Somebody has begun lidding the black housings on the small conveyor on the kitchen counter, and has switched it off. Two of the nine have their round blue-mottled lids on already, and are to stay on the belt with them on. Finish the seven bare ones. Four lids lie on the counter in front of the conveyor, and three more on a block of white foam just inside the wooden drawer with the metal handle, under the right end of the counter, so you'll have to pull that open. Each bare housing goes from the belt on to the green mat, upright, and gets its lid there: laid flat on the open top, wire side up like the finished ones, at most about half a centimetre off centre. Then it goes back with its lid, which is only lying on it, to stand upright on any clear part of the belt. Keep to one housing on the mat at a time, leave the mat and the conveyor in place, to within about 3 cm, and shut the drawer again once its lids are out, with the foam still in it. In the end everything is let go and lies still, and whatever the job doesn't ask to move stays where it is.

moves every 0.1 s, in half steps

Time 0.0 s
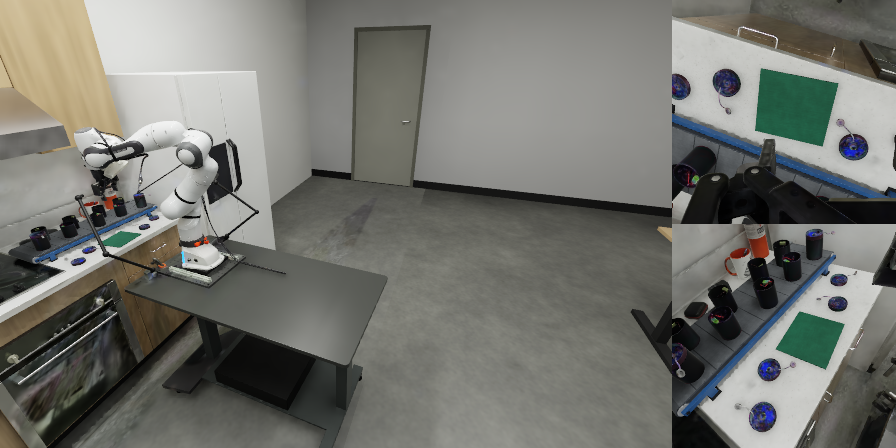C527 R216650629491597522491521403083e343582610

R509518504498486493500
R519536507495474486500
R534566513492452477500
R545588518487434472500
R549608519484422467500
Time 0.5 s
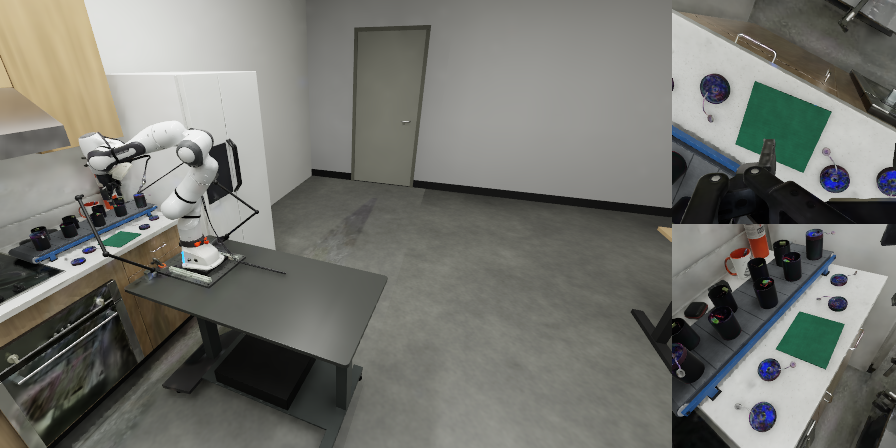C527 R221658631497598518511519402083e343582612

R548618521483416464500
R539632518484416459500
R528642518487416455500
R513660514493420448500
R503676511498422444500
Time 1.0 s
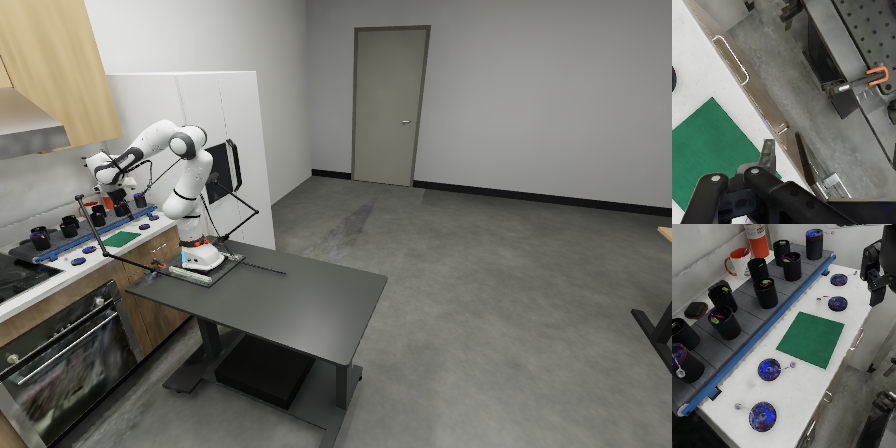C527 R231685634520597513564497423083e329577620

R502682507512432447500
R505684505523442452500
R517674507538454467484
R529664508546464481484
R539646518549476503476
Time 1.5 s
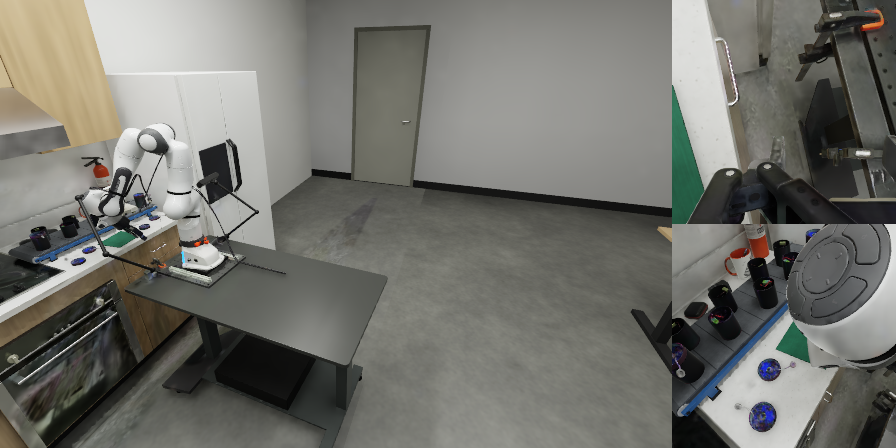C527 R237718637535585540584491446069e296574622

R549630527546484521486
R541604540539490531482
R535584547532494537487
R517566554524496542484
R502558563519498544489
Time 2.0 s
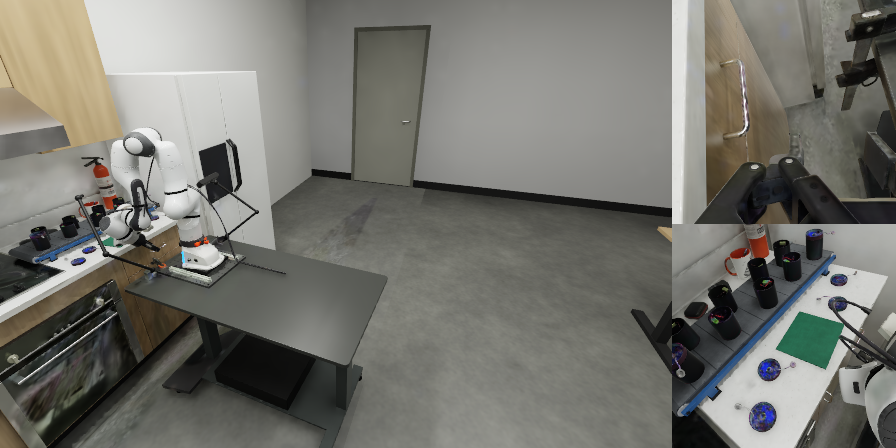C527 R244736646516576563586521454045e279579623

R488548569515498545485
R477544571511498544492
R471538565506494547487
R466532557504492549495
R469526539503486550495
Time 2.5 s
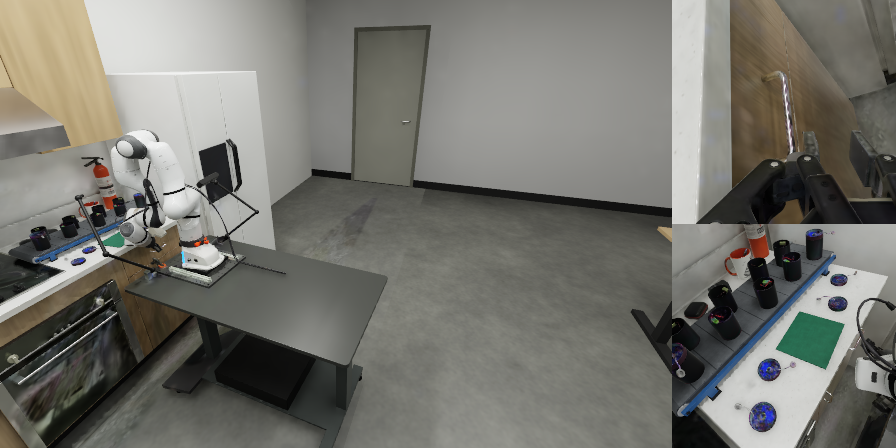C527 R239743659489571570578549462028e271582626

R472518526505482553500
R477510515510480550500
R481506508511480546500
R482506504513482538500
R480510505512484532500
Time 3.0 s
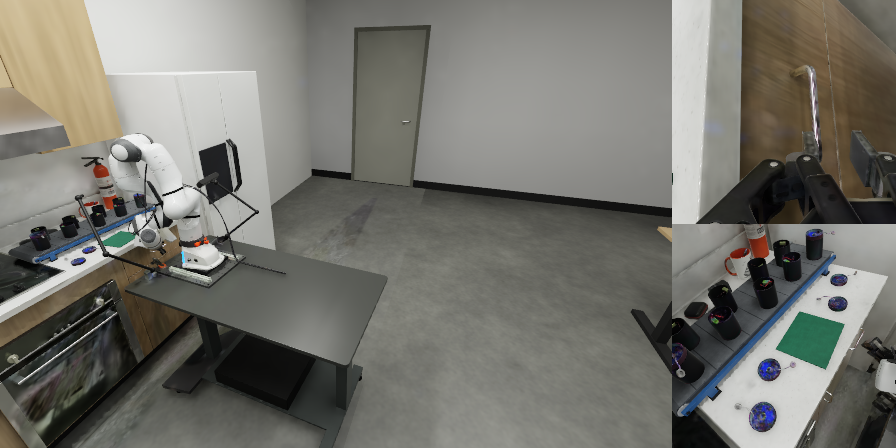C527 R236745664463560571565571473028e264587626

R485510502509488521500
R488508499505492514500
R488504497502494509500
R485498494500496506500
R485496496500496506500
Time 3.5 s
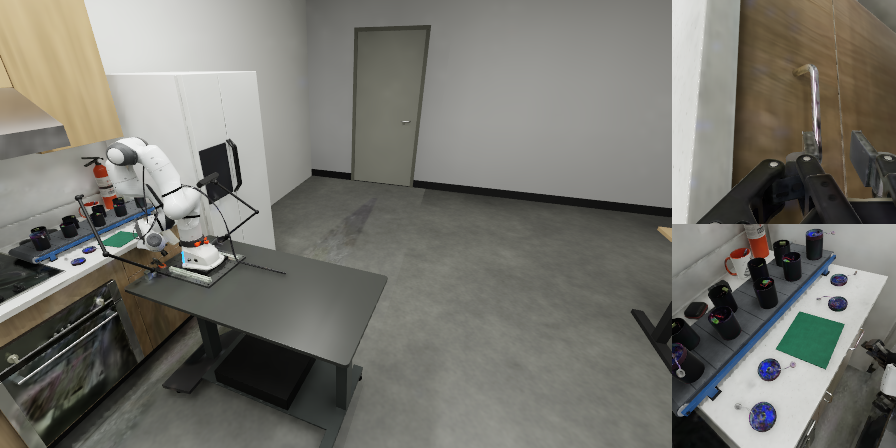C527 R236746664458556572562575477028e259590625

R485496496500496506500
R489498495
R493500496
hold
hold
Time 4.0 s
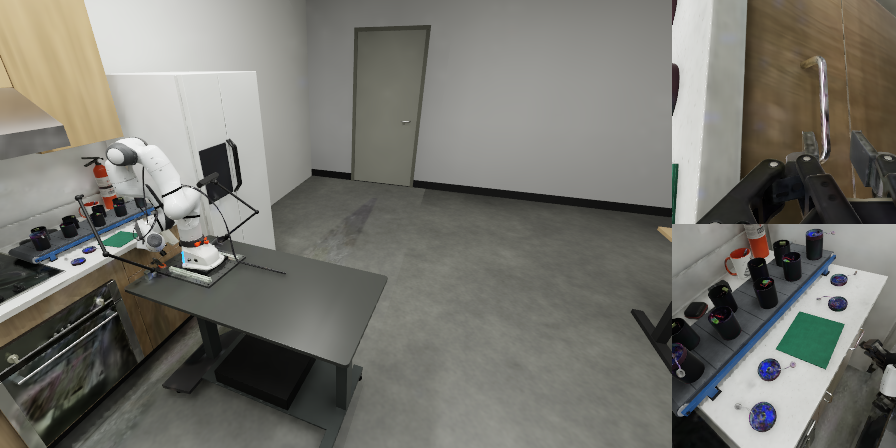C527 R234746664456555571560577478028e259590624

hold
hold
R491516518
R480528536
R477538550
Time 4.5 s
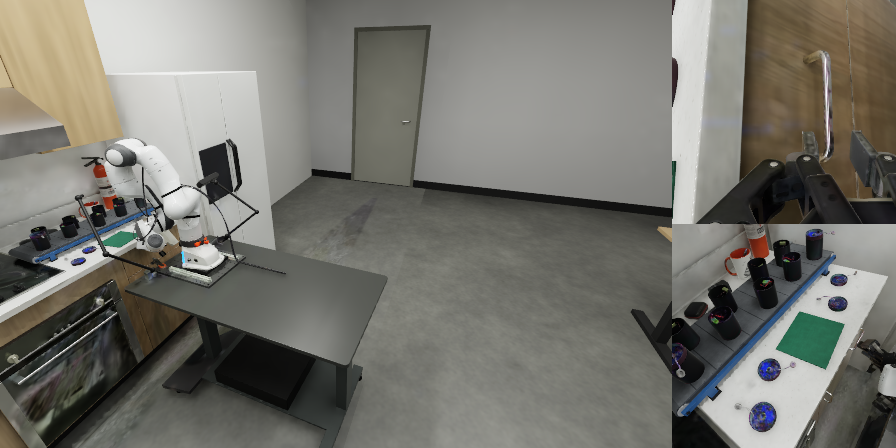C527 R233747664454555570560577479028e257591624

R478544558
R484538552501506496500
R491532543
R497520528501504498485
R501510521501502498485
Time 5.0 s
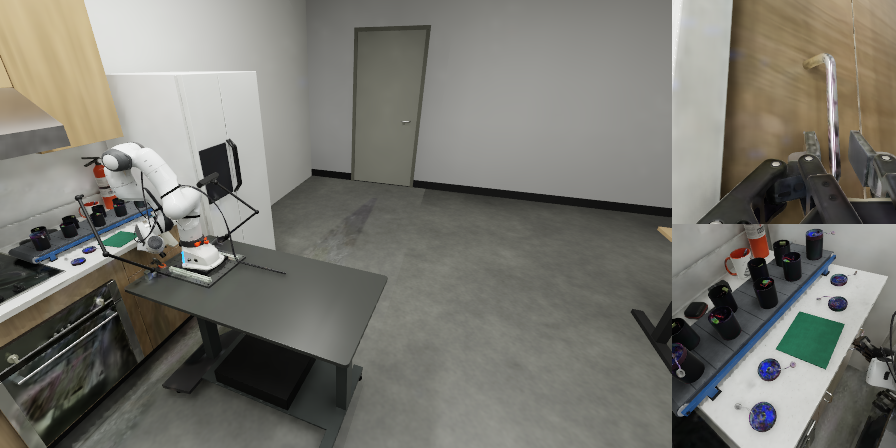C527 R229753671455555571560577479021e251597628

R516504510496502491487
R530500506494502484500
R551498495489502472500
R571498488485502463500
R595498478481502456500
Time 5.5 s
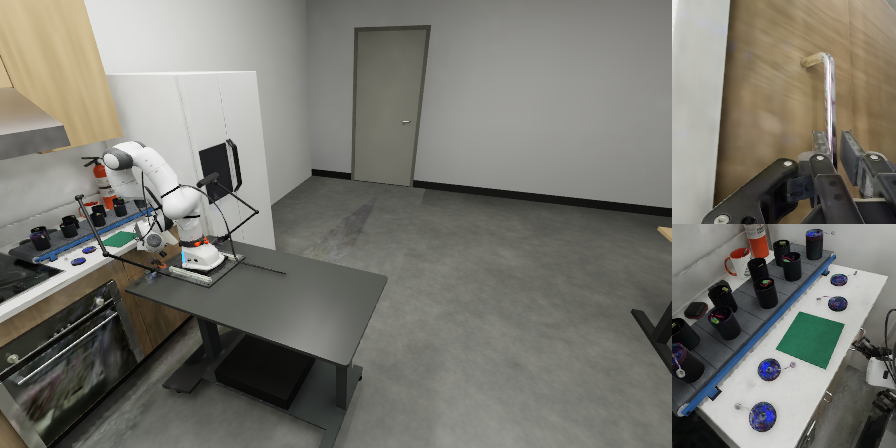C527 R231754670458560569567571479013e253595629

R613496470477502453500
R625496467477502455500
R630494464478504457500
R625494465481504462500
R619492465482504466500
